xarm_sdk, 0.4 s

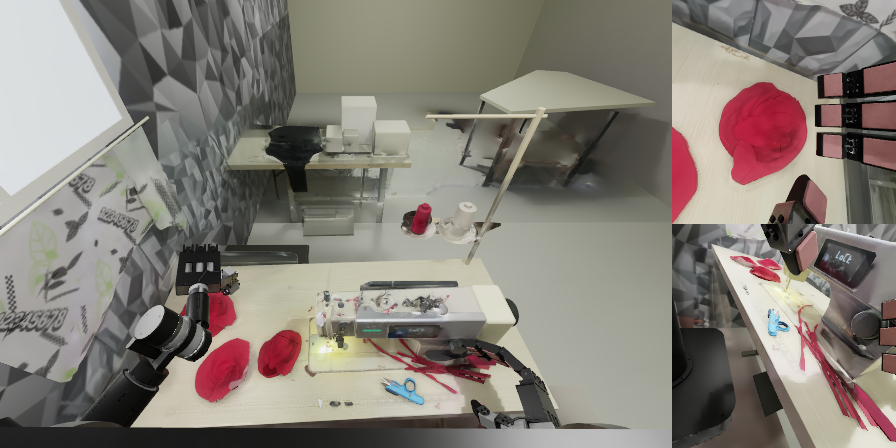R 311 -324 145, 62 72 32, 67 -26 -70, 106, tips -33 87 165, 38 200 219, 33 226 194, 34 245 163. L 624 392 143, 64 -44 -63, -44 -88 17, 42, tips -22 -99 157, -31 -140 156, -36 -161 132, -36 -179 105. Base. Camera 107 0 884, 73 1 -68, 0 -100 -1
right.set_servo_cartesian([310.6, -323.7, 145.1, -65.2, -39.5, -57.2])
right.set_gripper_position(771)
right.move_thumb(-33.1, 87.0, 165.1)
right.move_index(38.0, 199.7, 218.8)
right.move_middle(33.1, 225.7, 193.9)
right.move_ring(34.0, 245.5, 163.1)
left.set_servo_cartesian([624.1, 392.4, 143.3, 164.8, -49.1, -14.7])
left.set_gripper_position(291)
left.move_thumb(-21.9, -98.7, 157.0)
left.move_index(-30.6, -139.5, 155.9)
left.move_middle(-36.3, -161.0, 132.3)
left.move_ring(-35.7, -179.3, 105.3)
base.move(0.0, 0.0, 0.0)

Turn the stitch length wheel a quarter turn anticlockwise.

right.set_servo_cartesian([312.9, -310.6, 133.7, -65.0, -39.5, -57.5])
right.move_thumb(-33.2, 87.0, 165.0)
right.move_index(48.5, 196.4, 215.1)
right.move_middle(45.8, 221.4, 189.1)
right.move_ring(34.3, 245.6, 163.1)
left.set_servo_cartesian([624.4, 392.0, 143.3, 164.8, -49.1, -14.8])
left.set_gripper_position(290)
left.move_thumb(-21.9, -98.6, 157.1)
left.move_index(-30.5, -139.6, 156.0)
left.move_middle(-36.2, -161.2, 132.4)
left.move_ring(-35.8, -179.1, 105.1)
base.move(0.0, 0.0, -0.3)
